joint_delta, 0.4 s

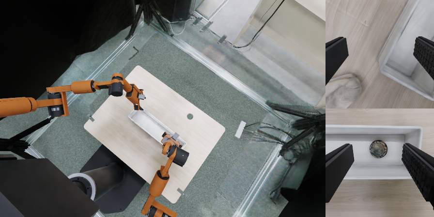R joints 124 -94 -100 -85 0 107 11, 468 -196 178, 23 0 -97, 0 -100 0, 56. L joints -120 -93 140 -72 -30 79 13, 532 90 131, 6 -30 -95, -87 -49 10, 71. Camera 375 -192 1202, 19 15 -97, 62 -78 0

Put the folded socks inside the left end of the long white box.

R496501499499501499499499 L515476473514586529286501
